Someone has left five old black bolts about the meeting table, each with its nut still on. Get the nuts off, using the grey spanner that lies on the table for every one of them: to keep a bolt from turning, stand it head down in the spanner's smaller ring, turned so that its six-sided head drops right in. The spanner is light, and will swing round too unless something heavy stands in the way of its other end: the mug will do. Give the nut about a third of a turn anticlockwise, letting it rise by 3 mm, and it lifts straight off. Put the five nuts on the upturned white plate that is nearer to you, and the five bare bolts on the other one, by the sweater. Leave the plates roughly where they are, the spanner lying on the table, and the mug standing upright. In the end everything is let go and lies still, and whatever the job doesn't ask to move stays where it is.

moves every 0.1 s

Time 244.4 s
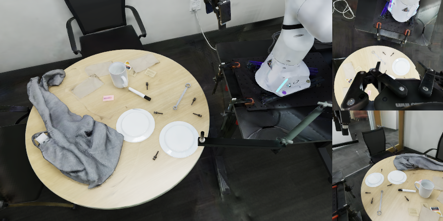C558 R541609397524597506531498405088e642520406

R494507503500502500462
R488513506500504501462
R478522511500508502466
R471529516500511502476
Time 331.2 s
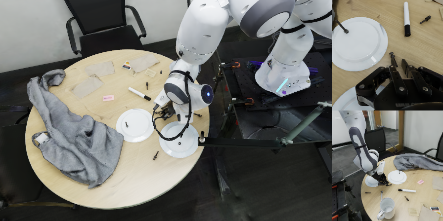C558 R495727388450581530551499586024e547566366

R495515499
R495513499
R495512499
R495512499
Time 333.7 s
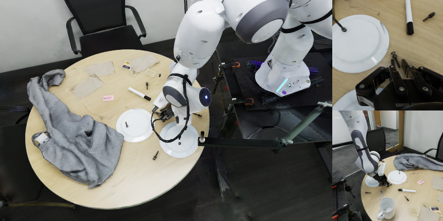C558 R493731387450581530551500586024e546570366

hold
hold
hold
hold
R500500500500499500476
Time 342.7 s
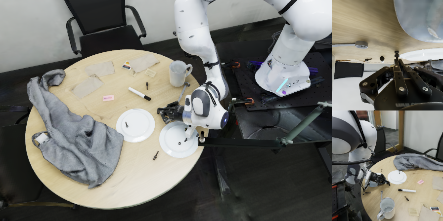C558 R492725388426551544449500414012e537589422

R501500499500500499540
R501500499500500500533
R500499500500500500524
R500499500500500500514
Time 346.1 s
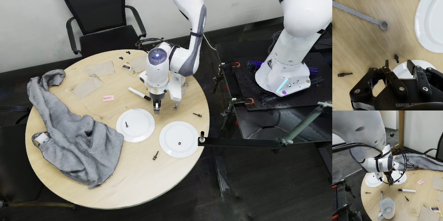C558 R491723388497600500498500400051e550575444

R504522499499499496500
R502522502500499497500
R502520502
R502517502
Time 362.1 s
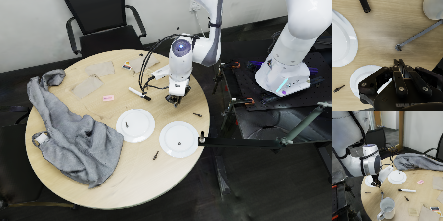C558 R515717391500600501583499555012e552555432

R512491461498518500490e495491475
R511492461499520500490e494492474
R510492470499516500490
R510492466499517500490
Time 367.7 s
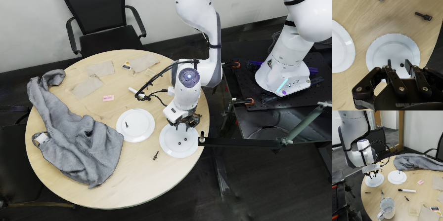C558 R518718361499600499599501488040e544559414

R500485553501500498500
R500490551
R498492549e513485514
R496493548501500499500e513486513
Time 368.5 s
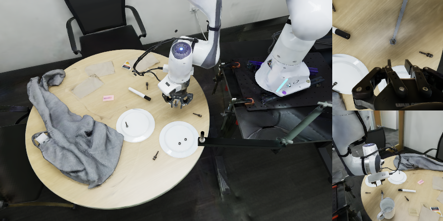C558 R514717389499600500599501487040e550555427

R499503524
R498507522
R496508520
R496507514
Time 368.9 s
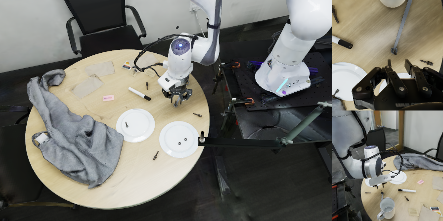C558 R513718396499600501599501486040e551556429

R497510507
R498513502
R498514499
R498515499
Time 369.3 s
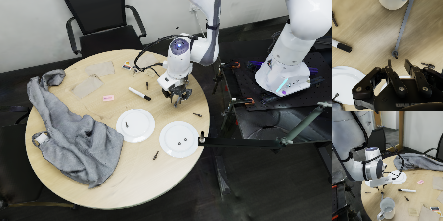C558 R513721397500600501599500486040e550558430

R498514499
R497514499
R497513499
R497510498
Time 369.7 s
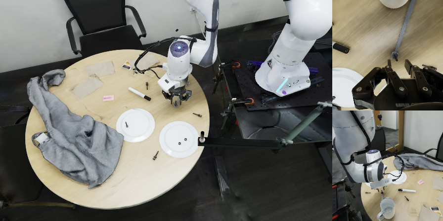C558 R514724397500600500599500487040e549560431

R497507498
R496504498
R496503499
R497502499
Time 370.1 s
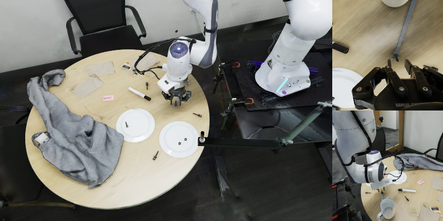C558 R513725397500600500599500487040e548561431

R498502499
R499502499
hold
hold
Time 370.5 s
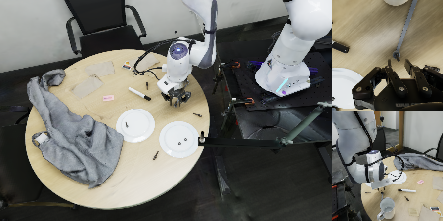C558 R513725397500600501599500487040e547562429

hold
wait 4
R501499505499501500494
R501499511499501500494
R501499511499501500462
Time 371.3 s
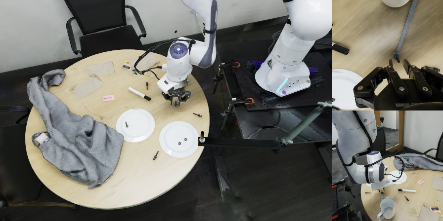C558 R513726398500600500599500486032e547562430

R501499509500500500466
R501499505500499500470
R500498502500499500480
R500498500500499500490
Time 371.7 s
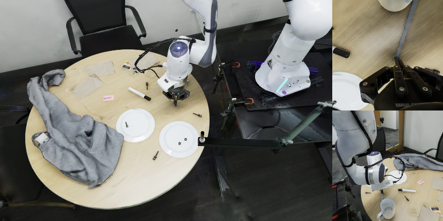C558 R513726400500600500599500485007e548562431

R500498501500499500494
R500498501500499500494
R500498500500499500494
hold
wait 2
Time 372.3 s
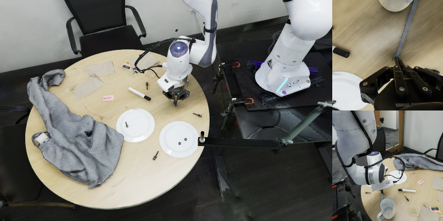C558 R513726400500600500599500486007e548562431

hold
R502495500
R505492500
R505475500
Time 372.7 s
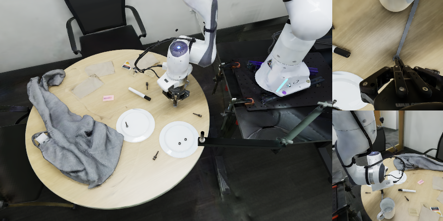C558 R513725400500600500599500486007e548561431

R506457500
R506460501
R508469503
R511482503
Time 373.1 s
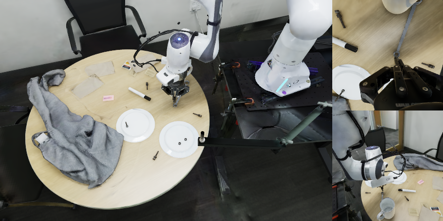C558 R511716400498600499599502487007e553554431

R512492501501501497494
R510497500501501497494
R507498501
R504499503
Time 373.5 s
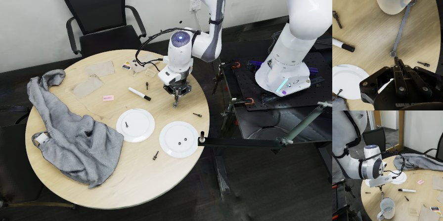C558 R514715399500600499599500486007e554552431

R501499503
R499499502
hold
hold
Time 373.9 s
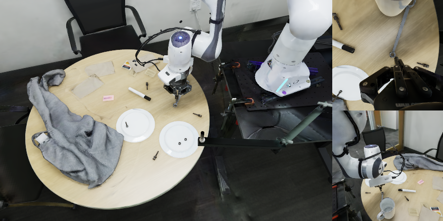C558 R514715400500600500599500486007e554552431

hold
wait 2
R495499496500503500494
R490498492500506500494
R478498483500512500494
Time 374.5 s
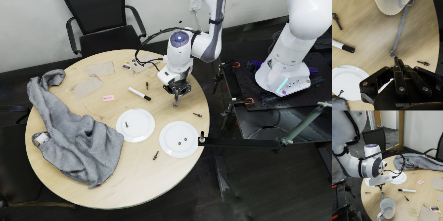C558 R513714398501600500599499483007e554552430

R468499477500518501494
R469500480501516501494
R465503477501518501494
R462506473501521500494
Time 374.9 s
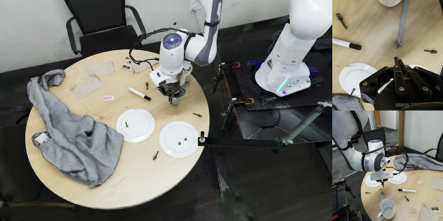C558 R506712393500600500595500468007e553552428

R467508476500518500494
R464510473500519500494
R462512471500521500494
R466512476500519500494
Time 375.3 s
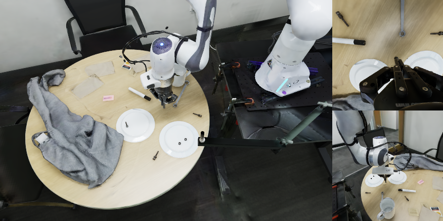C558 R497711386501600500587500451007e550554425

R463513473500520500494
R460513471500522500494
R465512475500519500494
R463512473500520501494e481523479
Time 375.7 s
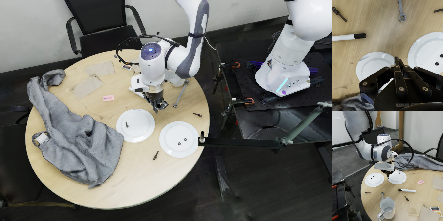C558 R489711379501600500577499437007e547557421

R461513471500522500494e481524477
R466513477501518500494
R462513476502519500494
R459514475502522500494
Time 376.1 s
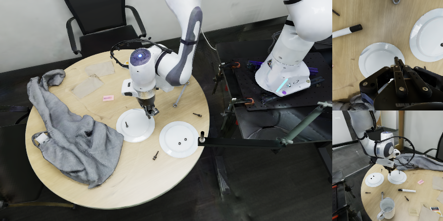C558 R480710372501600499565499424007e544560416

R464514480501519501494
R464516479501519501494
R466517480501518500494
R467518482502518500494
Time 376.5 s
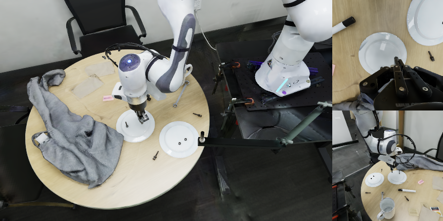C558 R472711365501600498551498414007e541564412

R471517486502514500494
R478522491502510500494
R484526496502507500494
R488528500502505500494
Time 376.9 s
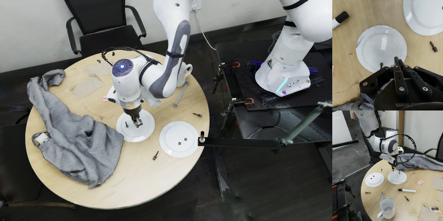C558 R468713362501600498544498410007e539568409

R490528501502504501494
R491526500502504501494
R490524499502503501494
R490522499502503502494
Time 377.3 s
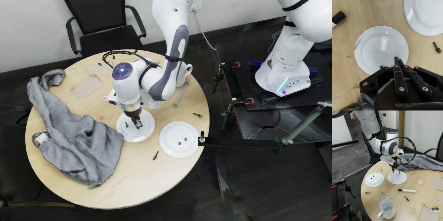C558 R468717362502600498543497410007e538571409

R490522499502503502494
R490520500502502502494
R490517500502502502494
R490515500502502502494
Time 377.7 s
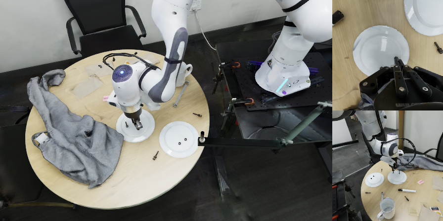C558 R468718362502600498542497409007e537573408

R490514500502502502494
R490514500502502502494
R491513500502502502494
R492512499502501502494
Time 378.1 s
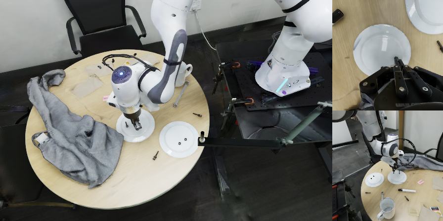C558 R467720362502600499541499409007e537574407

R494509499
R495505499
R497502501
R498499502
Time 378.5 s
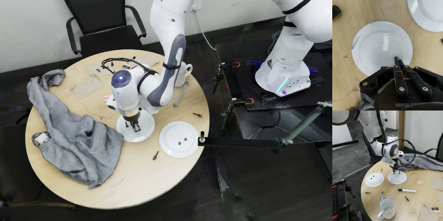C558 R466722362501600501541500409007e536576406

R499498502
hold
R502498500
R502498500
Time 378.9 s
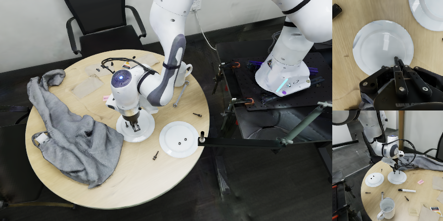C558 R465722362500600501541500409007e536576406

R502499500
R503499500
R503499500
R503499500
R503499499
R503499499
R503499499
R502498499
R502498499
R502498500
R501498500
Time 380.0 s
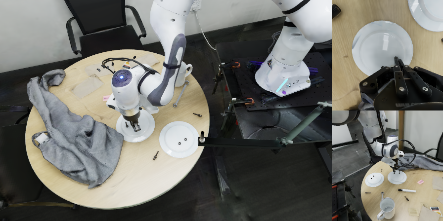C558 R466722362500600500541500409007e536576406

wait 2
R500498501
R500498501500500500522
R500499501500500500522
R500499501500500500520
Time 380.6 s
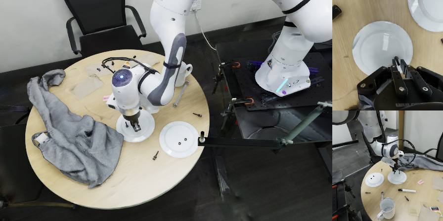C558 R466722362500600500541500409023e536576406

R500500501500500500510
hold
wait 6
R500492500
R500483500
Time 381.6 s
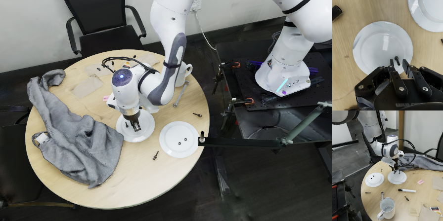C558 R466721362500600500541500409029e536575407

R510475503498504497508
R522469507497508493508
R537476512496512488505
R548484517496515484500
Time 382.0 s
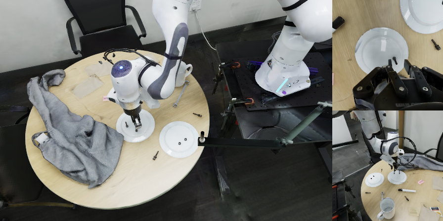C558 R470715364505600496535495406037e539570411

R542491513497512486500
R544495512497513485500
R546496511496514483500
R538496508497512486500
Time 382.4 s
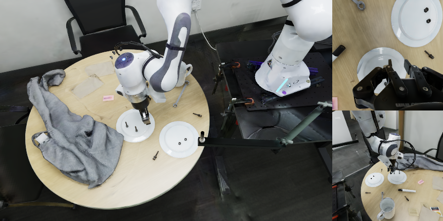C558 R482714368517598491522487403037e541567417

R540494509497513485500e507491513
R543494511498514483500
R537493508499511486500
R538493509499512485500
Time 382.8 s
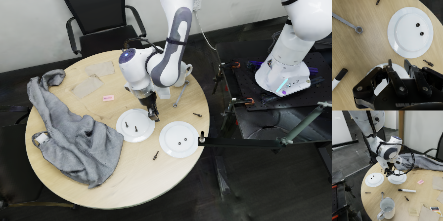C558 R492715371528595486508483402037e543566422

R542492510498513483500
R535493508499512485500
R538493509499512484500
R541493509499514482500
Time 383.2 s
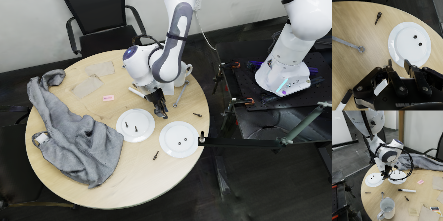C558 R503715375538590481495481402037e544565426

R534492506499511485500
R536492507500512484500
R540492508500513482500
R533492505500511484500
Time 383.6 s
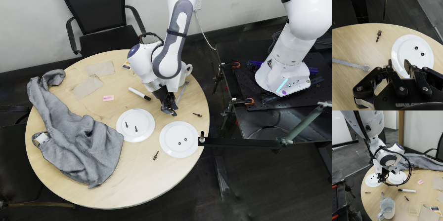C558 R514714379549584476481483403037e546565430

R536493507501511483500e503498503
R539493509501512482500e502499503
R532494507501510484500
R535495509502510483500
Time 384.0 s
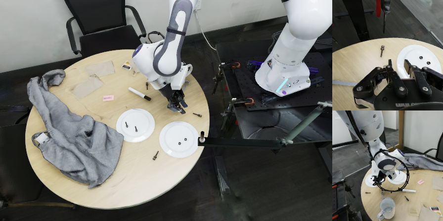C558 R525714381558576471470487405037e547565432

R538494511503511481500
R531495508502510484500
R527505506502509486500
R521513504501508487500
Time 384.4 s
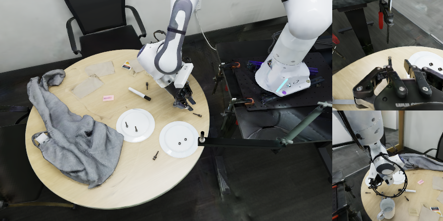C558 R534714385565569469462494408037e547566434

R519518501501507488500
R516520499500506489500
R509518498500505491500
R502517497500504493500
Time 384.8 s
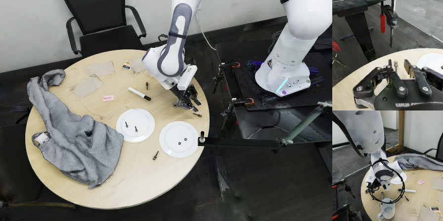C558 R540719387568565467458498409037e546570436

R497515496500503494500
R495514496500502495500
R495514496500502495500
R495514497500502496500
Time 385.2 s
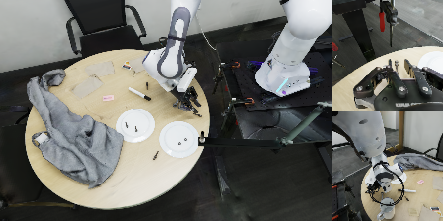C558 R541722386569564466456499410037e545574436

R496514497500501496500
R496513498500501496500
R495511498500501496500
R495508498500501496500
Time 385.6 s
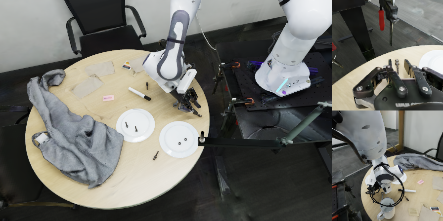C558 R541724386569563465456499410037e545576436

R495506498500501497500
R496505498500501497500
R496504498500501497500
R496504498500501497500
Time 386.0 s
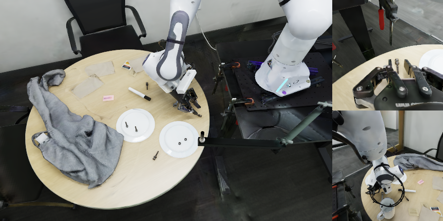C558 R540724386569563465456499410037e544577436

R497504498500501497500
R497503498
R498502498
hold
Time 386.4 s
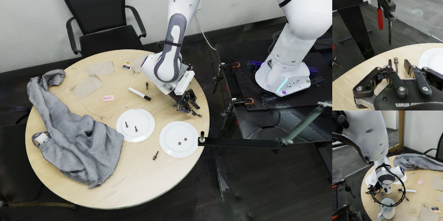C558 R539726386570562465455500411037e543578435

hold
hold
R501498501
R501498501
R501498500
R501498500
R501498500
R501498500
R501498500
R501498500
R501498500
R501498500
R501498500
R501498500
R501498500
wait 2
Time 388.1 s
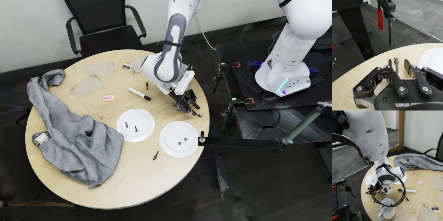C558 R540725386571561465455500411037e543579435

hold
hold
hold
hold
hold
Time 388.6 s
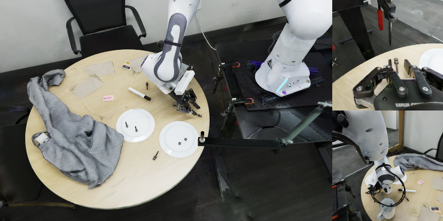C558 R540725386571561465455500411037e543578435

R499505500500499500488
R499508500500498500488
R499510500500497500491
R499513500
